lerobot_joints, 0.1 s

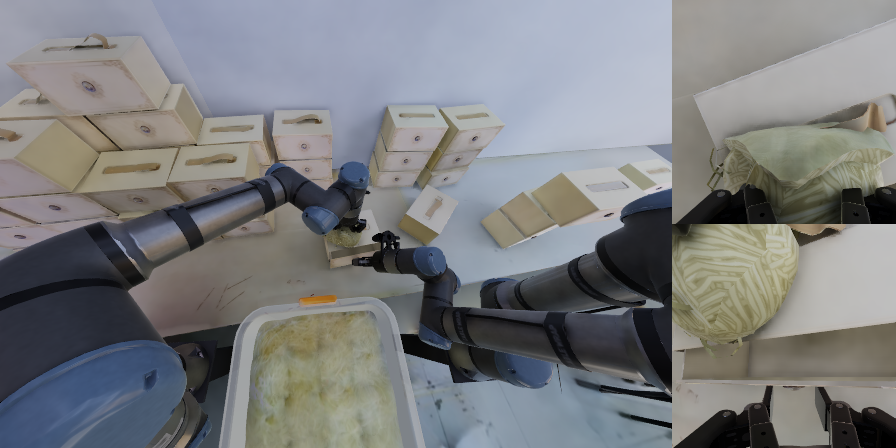R joints -23 -100 -147 10 86 61, 320 -113 68, 28 48 -83, 15 -88 -46, 42. L joints -131 -118 -84 -68 90 -31, 414 -57 143, 0 0 -100, -17 -99 0, 50. Camera 89 17 785, 49 -6 -87, -5 -100 4
{"right_j1.pos": -23.1, "right_j2.pos": -100.0, "right_j3.pos": -146.9, "right_j4.pos": 10.4, "right_j5.pos": 86.1, "right_j6.pos": 60.8, "right_grip.pos": 48, "left_j1.pos": -130.8, "left_j2.pos": -117.6, "left_j3.pos": -84.1, "left_j4.pos": -68.4, "left_j5.pos": 90.2, "left_j6.pos": -31.3, "left_grip.pos": 57}

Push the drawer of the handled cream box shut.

{"right_j1.pos": -23.5, "right_j2.pos": -100.3, "right_j3.pos": -146.6, "right_j4.pos": 10.3, "right_j5.pos": 86.4, "right_j6.pos": 60.4, "right_grip.pos": 2, "left_j1.pos": -130.8, "left_j2.pos": -117.6, "left_j3.pos": -84.1, "left_j4.pos": -68.4, "left_j5.pos": 90.2, "left_j6.pos": -31.3, "left_grip.pos": 12}
